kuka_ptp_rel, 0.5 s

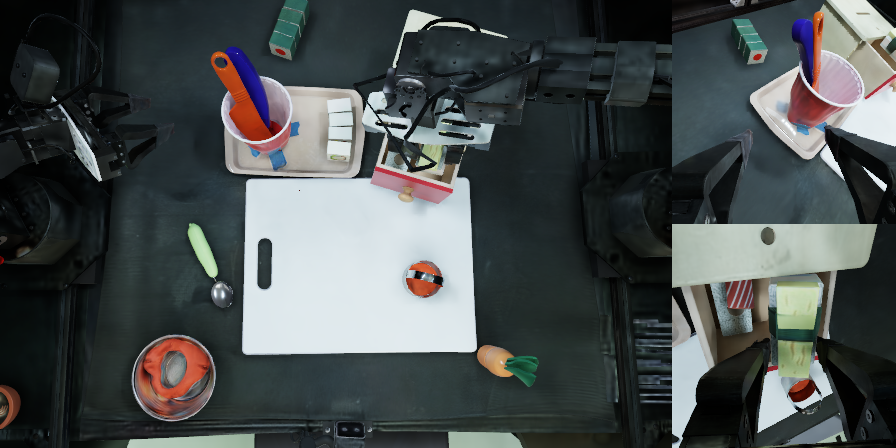R joints -14 15 4 2 87 93, 77 -117 119, -9 -28 -96, -29 -91 29, 36. L joints 32 -54 81 -29 -1 6, 131 259 134, 47 -76 -44, -69 -63 35, 60. Camera -99 17 713, 14 0 -99, -1 -100 0

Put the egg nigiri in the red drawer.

R: PTP_REL {A1 1.02, A2 0.62, A3 -0.87, A4 0.28, A5 0.25, A6 0.95}
R: GRIP(19.6)
